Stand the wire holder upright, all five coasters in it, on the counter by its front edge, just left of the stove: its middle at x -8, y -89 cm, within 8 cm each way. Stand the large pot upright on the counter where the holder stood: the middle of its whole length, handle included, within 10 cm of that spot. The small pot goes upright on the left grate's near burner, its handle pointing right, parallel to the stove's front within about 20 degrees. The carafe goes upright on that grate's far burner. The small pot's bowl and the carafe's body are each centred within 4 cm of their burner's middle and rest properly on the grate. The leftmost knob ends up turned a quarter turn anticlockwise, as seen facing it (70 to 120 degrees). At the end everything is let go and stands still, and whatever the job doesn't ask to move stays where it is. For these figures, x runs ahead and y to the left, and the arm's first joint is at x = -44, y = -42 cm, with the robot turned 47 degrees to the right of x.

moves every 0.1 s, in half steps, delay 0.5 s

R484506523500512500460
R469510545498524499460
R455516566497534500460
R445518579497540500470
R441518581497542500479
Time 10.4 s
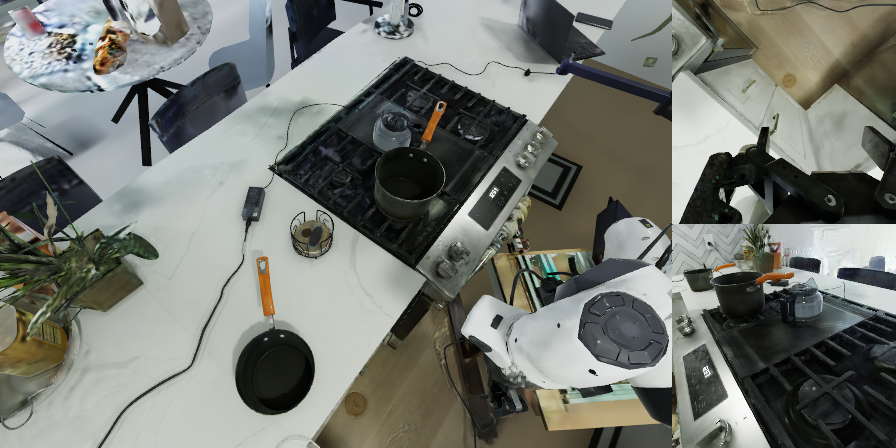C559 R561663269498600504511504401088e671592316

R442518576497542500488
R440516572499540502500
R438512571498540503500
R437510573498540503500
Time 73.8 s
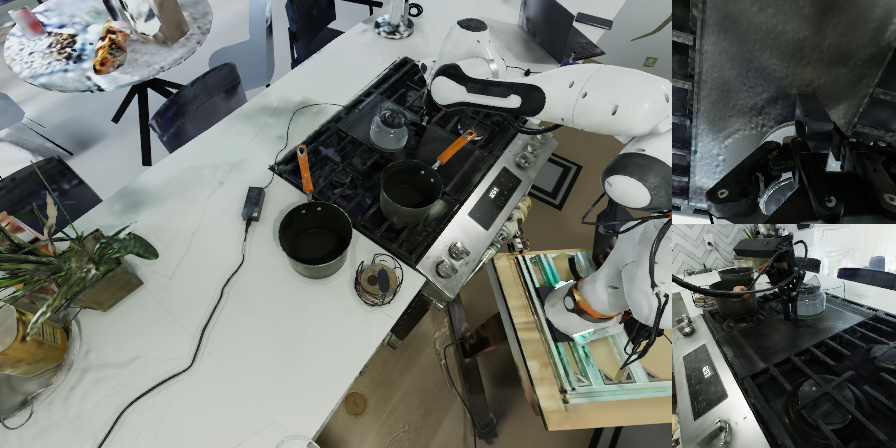C559 R563692448487599506459500409026e637605345

R511472493
R511476493
R508484493
R505492494
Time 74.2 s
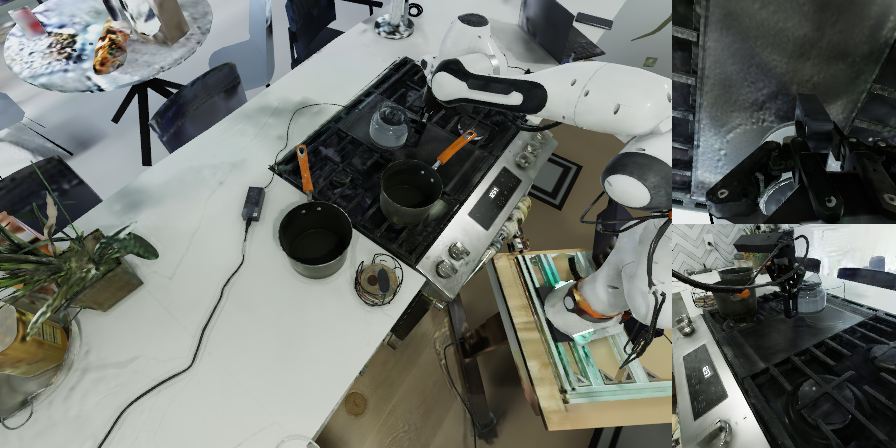C559 R562690448487599506459500409026e637605346

R502500494
R501504496
R499508494
R498508496
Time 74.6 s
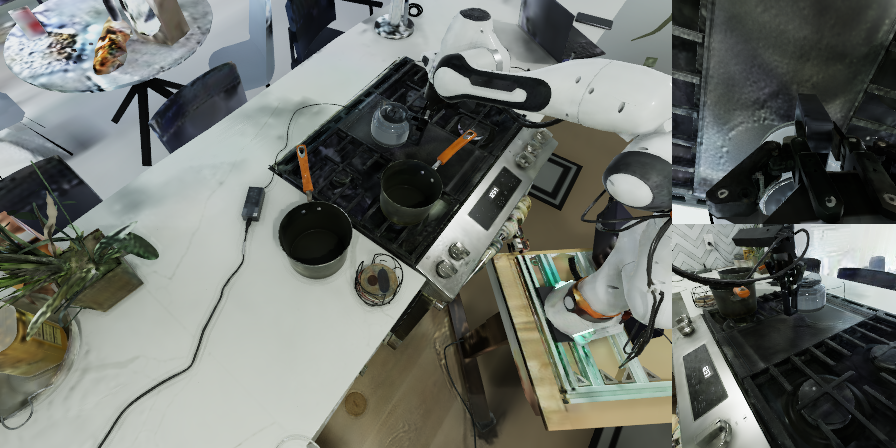C559 R563687448487599505460500408026e638605345

R498506496
hold
hold
hold
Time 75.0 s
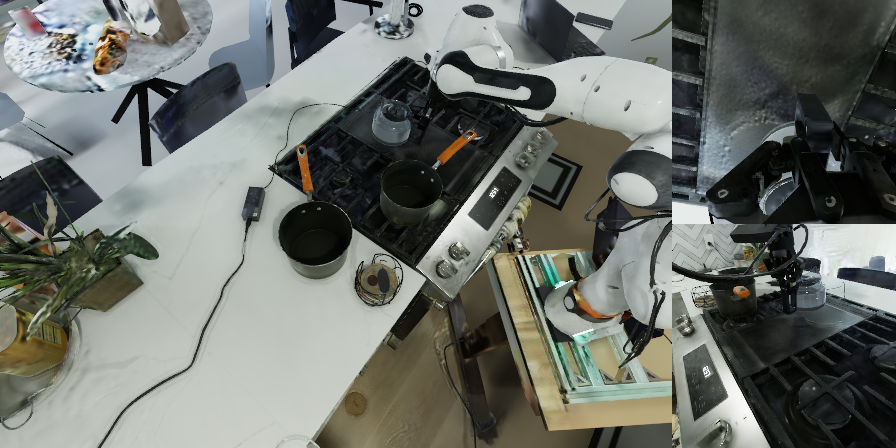C559 R564686448487599505459500409026e639604345

hold
hold
hold
hold
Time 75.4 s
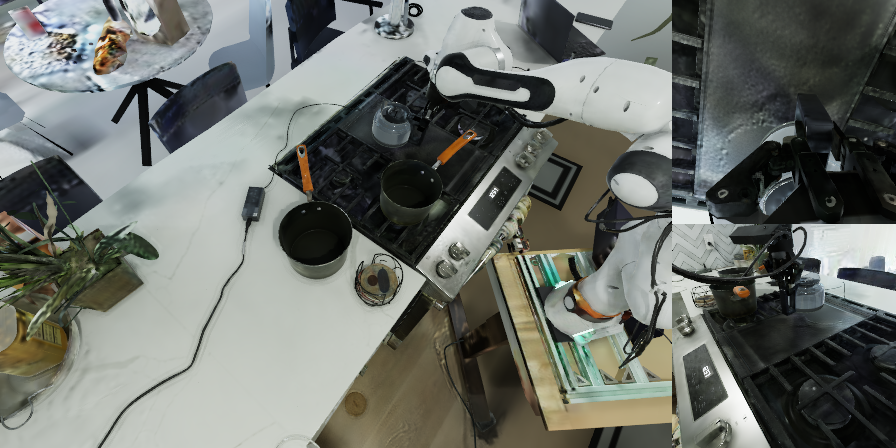C559 R564687447488599505459499409026e639604345

hold
R476496488
R453494473
R431494458502502501490
R416494451501504498490
R413492451
R414492457501506498490
R415496463501508498490
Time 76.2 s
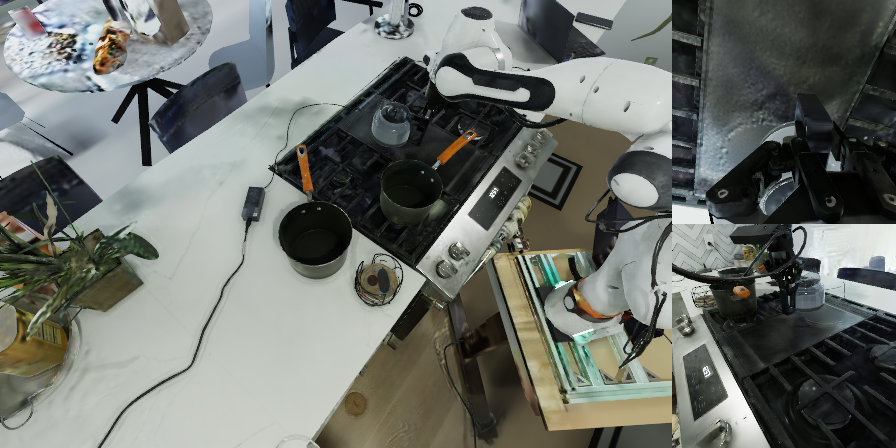C559 R564687447488599505459500409026e639604345

R417500467501510496490
R415502468501510496490
R415504468501512493490
R415504466501514493490
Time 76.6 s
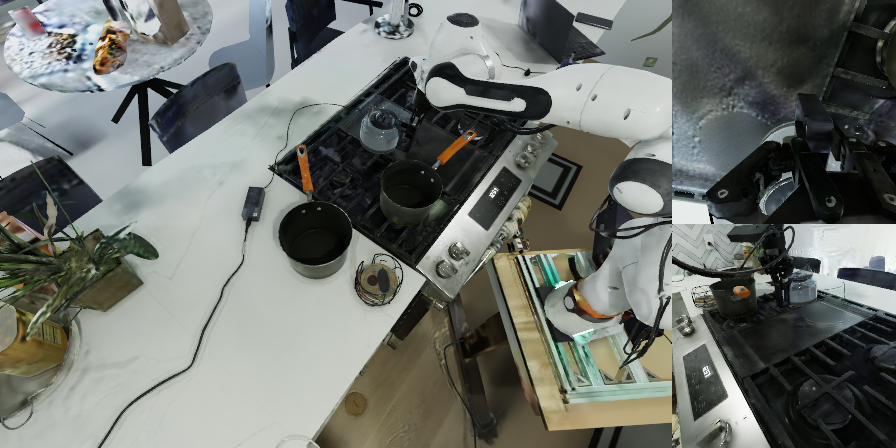C559 R552685438486599505458499409026e637604342

R416504464499516492490
R415506463499520492490
R416508464499522492490
R439510477499516492490
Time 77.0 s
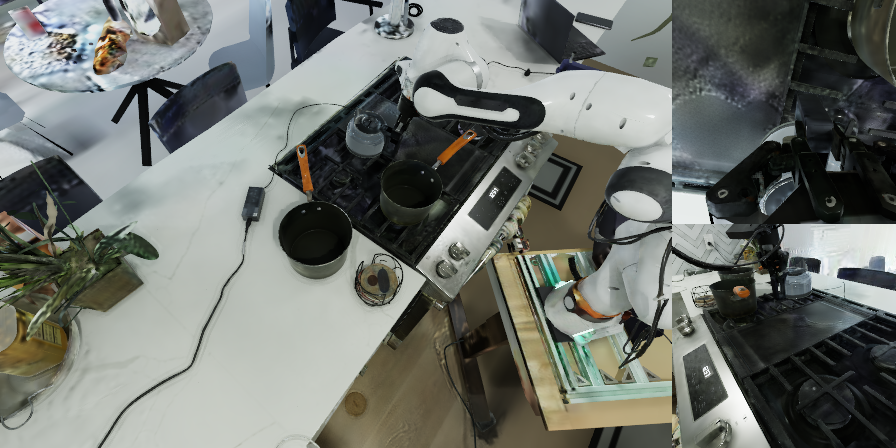C559 R540684430485599507454499411026e634606341

R445522482499516492490
R453530485498516493490
R459532488498516493490
R467540489498512493490
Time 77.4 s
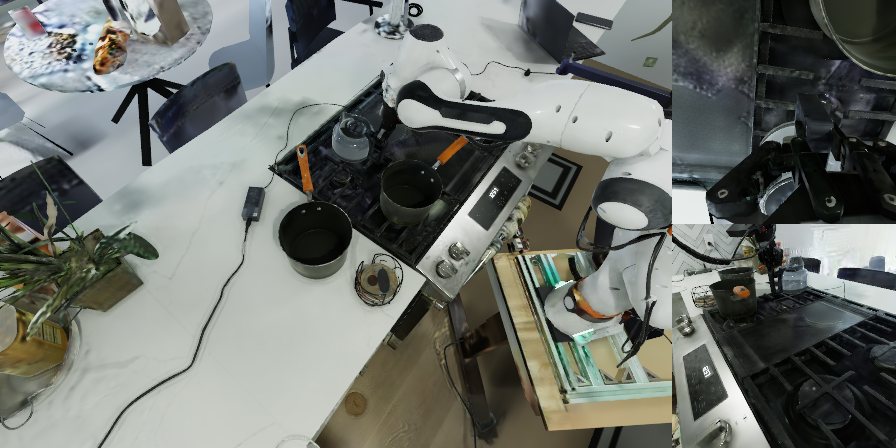C559 R528683423485599508446499416026e629609339

R475542493498508493490
R483542496497504495490
R484534500
R485532503
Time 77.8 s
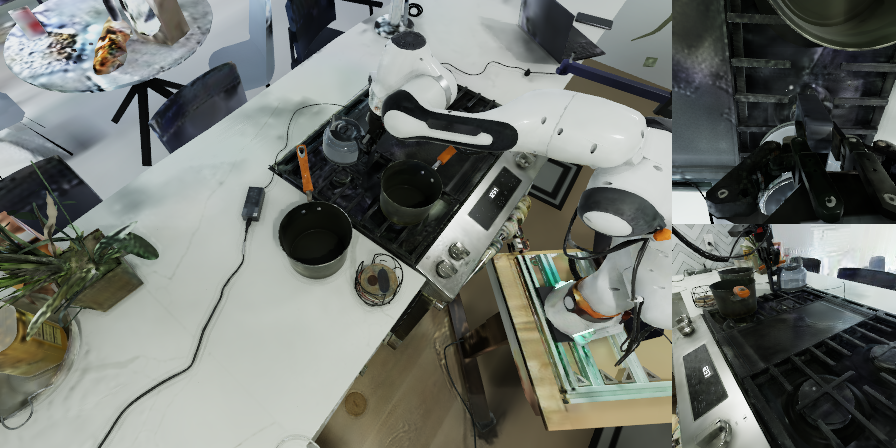C559 R521683419486599510439499421026e624612339

R485530503
R485532503
R485536503
R485538503
